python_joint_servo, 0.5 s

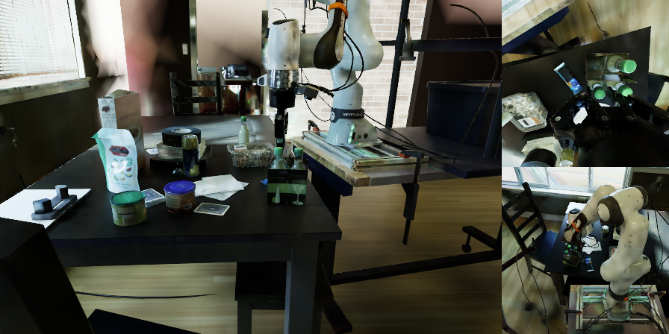R joints 14 4 22 -149 -3 152 64, 354 265 159, 0 0 -100, 41 91 0, 44. Camera 649 1162 402, -21 -93 -32, -98 22 0
arm.servo_j([0.244, 0.068, 0.389, -2.598, -0.057, 2.655, 1.120])
arm.gripper.move(0.044)

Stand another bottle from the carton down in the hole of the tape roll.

arm.servo_j([0.248, 0.072, 0.384, -2.598, -0.059, 2.661, 1.122])
